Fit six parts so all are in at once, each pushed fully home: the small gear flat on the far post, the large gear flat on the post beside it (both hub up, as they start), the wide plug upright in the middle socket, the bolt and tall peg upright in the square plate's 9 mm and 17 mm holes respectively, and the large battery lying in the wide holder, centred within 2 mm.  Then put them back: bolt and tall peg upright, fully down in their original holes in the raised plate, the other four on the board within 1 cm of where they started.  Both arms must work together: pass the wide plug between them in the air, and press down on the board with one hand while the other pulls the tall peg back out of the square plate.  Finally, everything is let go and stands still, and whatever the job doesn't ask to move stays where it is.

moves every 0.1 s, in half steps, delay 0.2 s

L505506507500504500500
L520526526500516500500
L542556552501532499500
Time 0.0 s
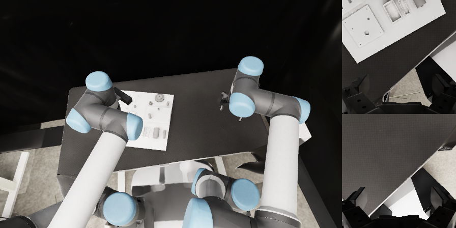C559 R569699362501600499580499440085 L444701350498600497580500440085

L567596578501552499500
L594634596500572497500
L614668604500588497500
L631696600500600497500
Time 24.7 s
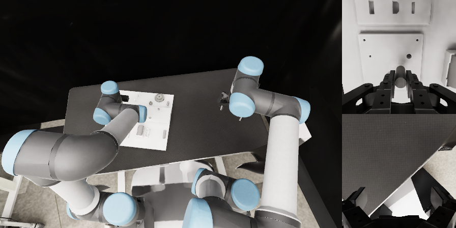C559 R569699362501600499580499440085 L431756381498599490599501487015

L491504489
L497504492
L500502494
hold
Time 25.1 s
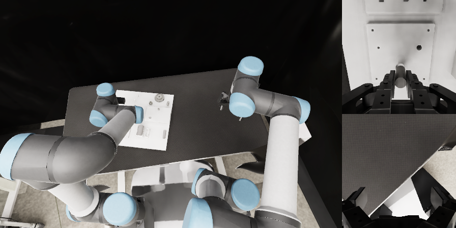C559 R569699362501600499580499440085 L427757378498599489599501487015

hold
hold
hold
hold
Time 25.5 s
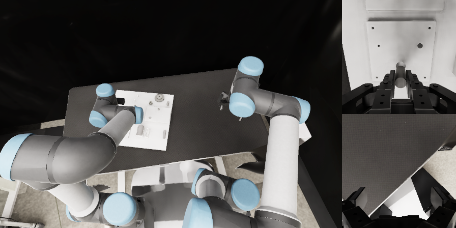C559 R569699362501600499580499440085 L427757378498599488599500487015

L501504501
L500508503
L500510503
L500512503
L500512500
L500512500
L500510500
L500508503
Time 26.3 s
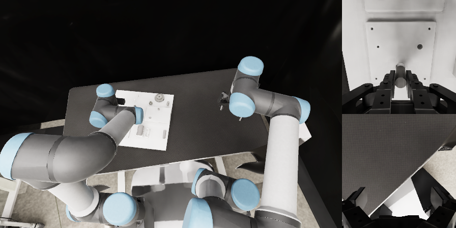C559 R569699362501600499580499440085 L427758378498599488599500487015

L500508503
L500506506
L500506506
L500506506
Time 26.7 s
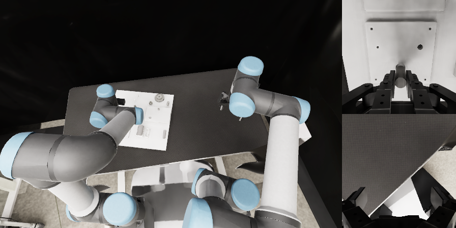C559 R569699362501600499580499440085 L427759378498599488599500487015

L500504506503500500490
L500504503
L500504503508500500490
L500506500510500501490
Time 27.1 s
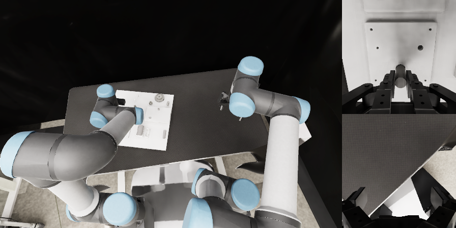C559 R569699362501600499580499440085 L427759378498599488599500487015

L500506497511500499490
L500506497514500499490
L500504497514500499490
L500504497514500499490
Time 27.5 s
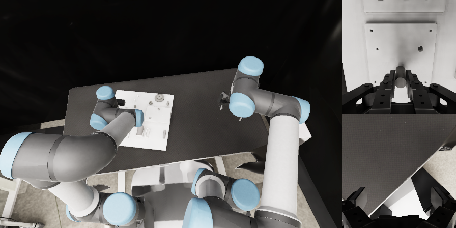C559 R569699362501600499580499440085 L427760378499600492599500488015

L500504497511500499490
L499502499508500500490
L499502499508500500490
hold
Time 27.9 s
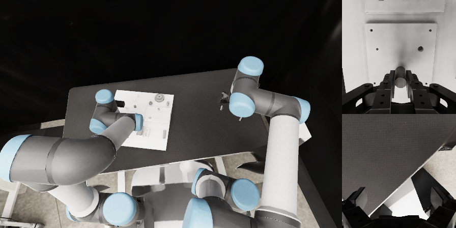C559 R569699362501600499580499440085 L427760377499600497599501488015

L500502500
hold
hold
hold
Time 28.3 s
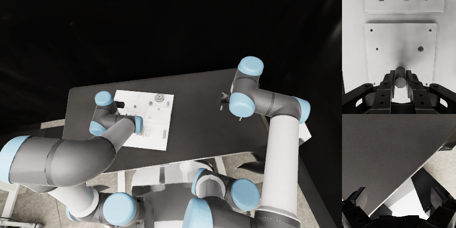C559 R569699362501600499580499440085 L427761377499600500599501488015

hold
hold
L500498500500500500514
L500498500500500500510
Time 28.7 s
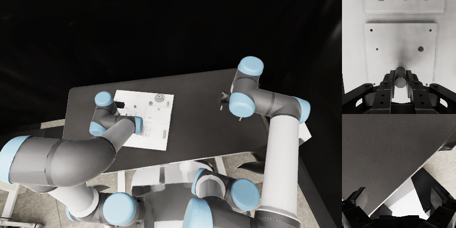C559 R569699362501600499580499440085 L427761377499600500599501488015

L500498500500500500510
L500500500500500500510
hold
hold
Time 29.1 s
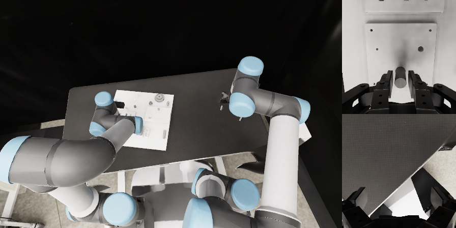C559 R569699362501600499580499440085 L427761377499600500599501488024

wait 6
L500496500
L500490500
L500474500
L499458501
L507448507
L513442512
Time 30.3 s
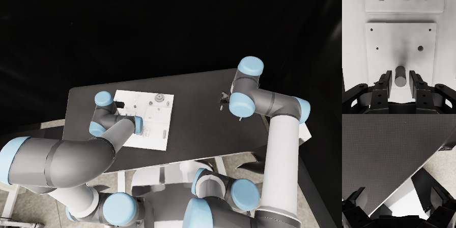C559 R569699362501600499580499440085 L427760377499600500599501488025

L513454509
L512468508
L507480507
L504488504
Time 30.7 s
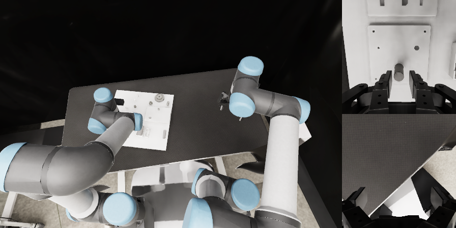C559 R569699362501600499580499440085 L428754378499600500599501488025

L503492503
L503494503
L501496501
hold
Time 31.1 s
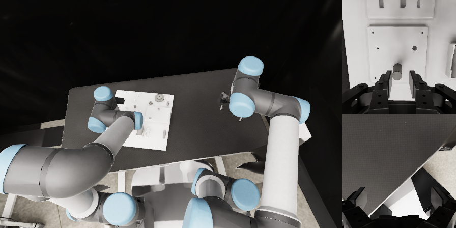C559 R569699362501600499580499440085 L429753378499600500599501488025

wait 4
L524502527
L593506590
L690516662
L678518649
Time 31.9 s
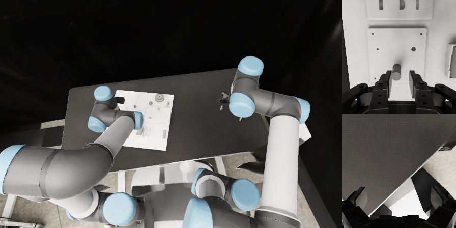C559 R569699362501600499580499440085 L430752379499600500599501488025

L753532676
L700530628
L741542627
L684534589
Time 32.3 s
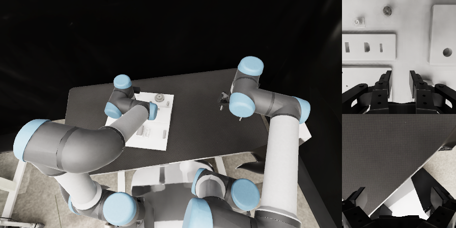C559 R569699362501600499580499440085 L451753398499600501599501488025

L669536573499500499500
L617526547
L575520528
L542514514
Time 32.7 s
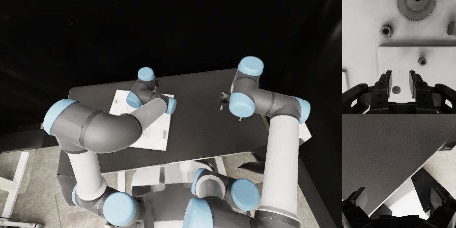C559 R569699362501600499580499440085 L475757411500600501599500488025

L520510505
L510508501
L503506500
L499504499
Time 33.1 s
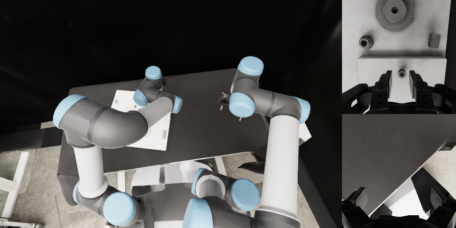C559 R569699362501600499580499440085 L482758413500600501599500488025

L497502497
hold
hold
hold
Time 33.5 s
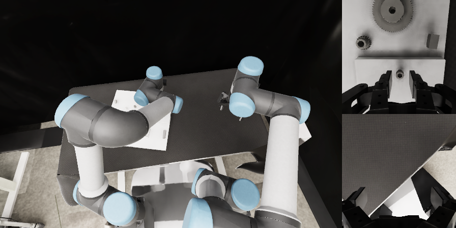C559 R569699362501600499580499440085 L483759413500600500599500488025

hold
L497508500
L499526501
L499534501
L499530501
L499524501
L499514501
L499508501
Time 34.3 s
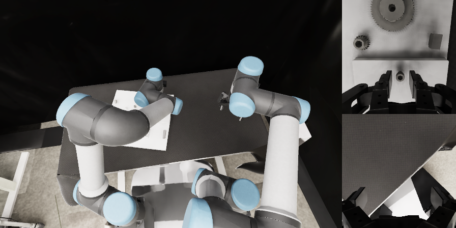C559 R569699362501600499580499440085 L483762413500600500599500488025

L499506501
L499504501
hold
hold
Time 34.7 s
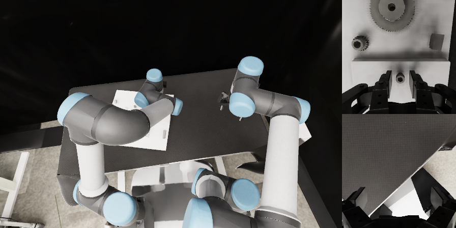C559 R569699362501600499580499440085 L483763413500600500599500488025

hold
hold
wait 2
L500498500500500500475
L500498500500500500475
